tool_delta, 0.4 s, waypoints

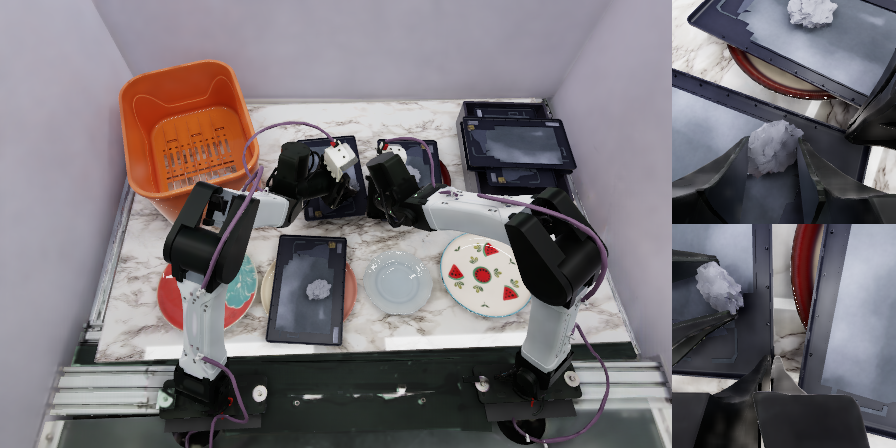R 85 804 504, -24 71 66, 97 21 13, 3. L 36 792 554, 82 32 47, 49 1 -87, 37. Camera 851, 0 87 49, 100 0 0

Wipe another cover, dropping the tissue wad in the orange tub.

R501502500499500501497 L468470435509473492494
